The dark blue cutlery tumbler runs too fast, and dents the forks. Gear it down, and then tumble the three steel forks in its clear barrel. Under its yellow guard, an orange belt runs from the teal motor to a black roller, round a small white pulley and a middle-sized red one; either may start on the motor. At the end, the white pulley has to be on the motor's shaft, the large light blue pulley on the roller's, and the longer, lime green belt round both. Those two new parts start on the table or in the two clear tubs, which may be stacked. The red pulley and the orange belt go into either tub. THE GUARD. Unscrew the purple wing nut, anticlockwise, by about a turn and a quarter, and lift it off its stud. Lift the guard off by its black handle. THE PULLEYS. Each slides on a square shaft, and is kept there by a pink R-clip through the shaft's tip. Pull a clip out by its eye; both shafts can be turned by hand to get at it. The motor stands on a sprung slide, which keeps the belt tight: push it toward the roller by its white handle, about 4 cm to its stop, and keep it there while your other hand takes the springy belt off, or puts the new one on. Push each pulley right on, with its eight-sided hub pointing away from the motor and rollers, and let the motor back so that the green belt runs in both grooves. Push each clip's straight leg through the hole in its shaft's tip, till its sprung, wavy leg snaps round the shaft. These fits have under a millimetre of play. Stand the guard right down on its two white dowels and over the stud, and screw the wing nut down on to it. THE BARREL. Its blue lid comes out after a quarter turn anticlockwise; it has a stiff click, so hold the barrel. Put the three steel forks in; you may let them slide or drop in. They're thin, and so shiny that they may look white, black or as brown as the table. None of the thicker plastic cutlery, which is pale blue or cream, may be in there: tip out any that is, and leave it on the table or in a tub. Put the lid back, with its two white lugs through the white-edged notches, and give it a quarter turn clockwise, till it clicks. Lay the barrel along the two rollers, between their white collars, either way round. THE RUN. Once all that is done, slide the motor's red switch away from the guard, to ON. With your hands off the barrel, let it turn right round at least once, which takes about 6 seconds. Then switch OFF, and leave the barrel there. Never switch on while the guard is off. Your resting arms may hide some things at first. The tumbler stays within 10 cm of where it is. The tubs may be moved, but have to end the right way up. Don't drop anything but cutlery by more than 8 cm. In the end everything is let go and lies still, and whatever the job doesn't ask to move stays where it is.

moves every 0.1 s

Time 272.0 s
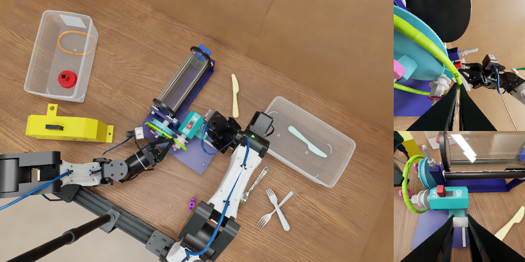C581 R507713289441569542559501581022 L481707278583511555523404484006

R486500510
R486500510
R486500510
R487500510 L498500502500500499494
R486500510 L496500504500500498494
R486500510 L495502504500501498494
R486500510 L495504504500502498494
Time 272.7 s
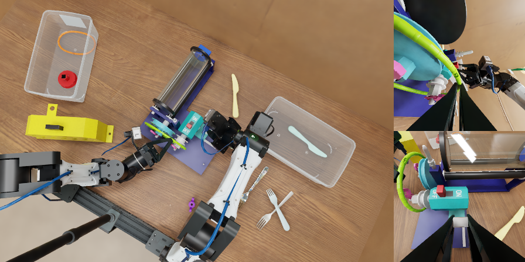C581 R507713289441569542559501581022 L480704278583506555518403484006

R486500510 L496507504
R486500510 L496510505499503500494
R486500510 L498512504499503502494
R486500510 L500513503499503503494
R486500510 L502514503499505504494
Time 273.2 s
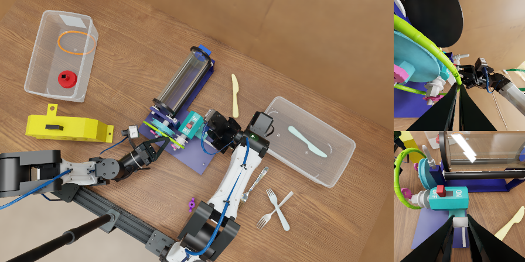C581 R507713289441569542559501581022 L478703279584503554514402484006

R486500510 L503513504500507504494
R486500510 L503513504500509504494
R487500510 L504512503500511504494
R486500510 L504512502500512503494
R486500510 L504511501500512503494
